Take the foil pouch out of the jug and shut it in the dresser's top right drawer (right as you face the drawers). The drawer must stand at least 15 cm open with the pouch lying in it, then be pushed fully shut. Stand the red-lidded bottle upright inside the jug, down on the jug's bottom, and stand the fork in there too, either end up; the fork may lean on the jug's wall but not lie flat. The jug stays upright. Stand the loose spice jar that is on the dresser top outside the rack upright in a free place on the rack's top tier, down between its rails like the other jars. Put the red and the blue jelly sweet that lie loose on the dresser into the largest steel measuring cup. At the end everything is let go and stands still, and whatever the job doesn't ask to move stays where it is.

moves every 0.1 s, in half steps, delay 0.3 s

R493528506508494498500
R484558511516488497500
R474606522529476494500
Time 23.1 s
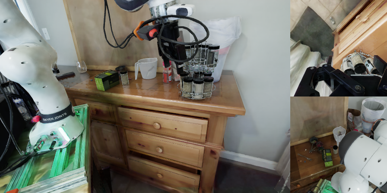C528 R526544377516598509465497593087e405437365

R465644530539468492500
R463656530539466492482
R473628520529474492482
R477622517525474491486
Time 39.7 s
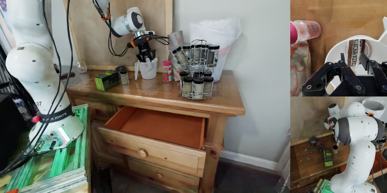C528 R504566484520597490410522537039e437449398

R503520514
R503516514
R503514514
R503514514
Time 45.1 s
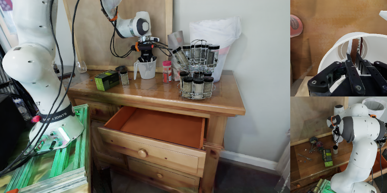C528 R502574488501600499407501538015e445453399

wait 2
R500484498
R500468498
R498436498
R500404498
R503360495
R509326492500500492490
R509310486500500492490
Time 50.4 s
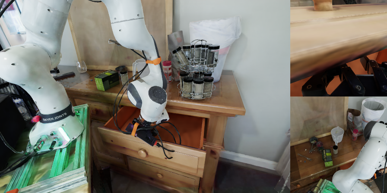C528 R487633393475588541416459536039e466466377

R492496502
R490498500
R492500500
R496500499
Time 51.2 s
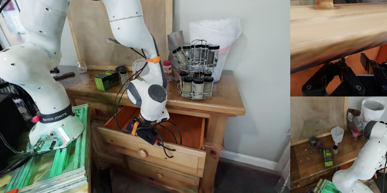C528 R487632393475588541416459536039e465465377

R515448474
R530408447504502499478
R540374428512506500478
R552358406524512497482
R559352390533518493492
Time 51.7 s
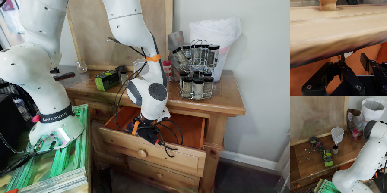C528 R489628390476588540415461536036e462462375

R551376381537520492500
R544400379539518490500
R519448382543516489500
R499488386545516489500
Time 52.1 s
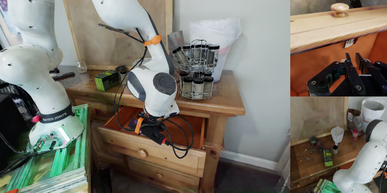C528 R498608375483584552417460538017e453453367

R483538397545516489500
R479576406547518488500
R489616435535510491500
R498642460522504496500
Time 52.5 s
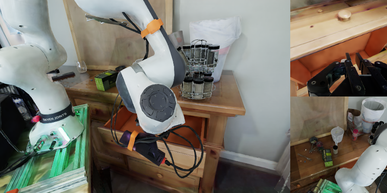C528 R499599358496572569417459538017e450454354

R515636495512498500500
R528618525509496502500
R540576545506496501500
R543546550
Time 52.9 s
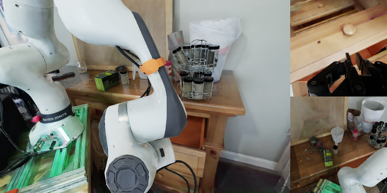C528 R494614349503563577418457538017e458464344

R545522558
R546510564
R550508584
R554506605
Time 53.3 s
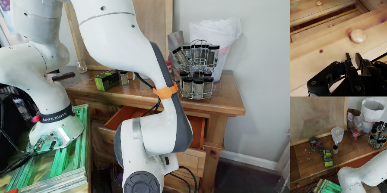C528 R498621357502561580417456535017e464472342

R561504626
R561502639
R562502642
R559502639
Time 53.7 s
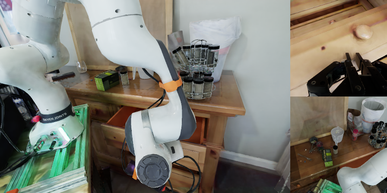C528 R505622368502561579417457535017e466472347

R558502633
R555500628
R548502606
R543502589
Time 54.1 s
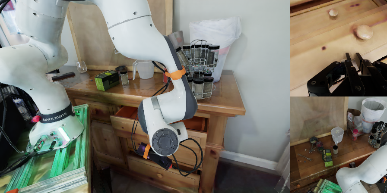C528 R513622387502562579417458535017e469472354

R537506572
R535508562
R528510545
R523512534
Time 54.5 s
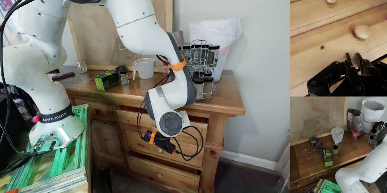C528 R518621401501562578416458535017e470472360

R519514523
R518514517
R516516517
R515516515
